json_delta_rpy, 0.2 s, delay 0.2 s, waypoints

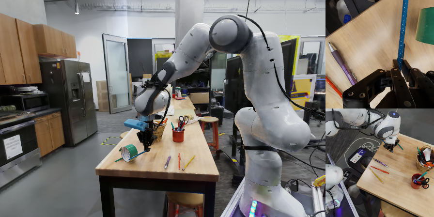R 519 61 58, 0 1 -100, 100 1 0, 10. Camera -63 636 440, 62 -76 -19, -78 -63 -1

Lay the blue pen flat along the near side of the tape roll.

{"arm": {"position": {"x": 1.8, "y": 0.0, "z": -3.3}, "rotation": {"roll": -0.4, "pitch": 0.3, "yaw": 0.9}, "grip": 0.00}}
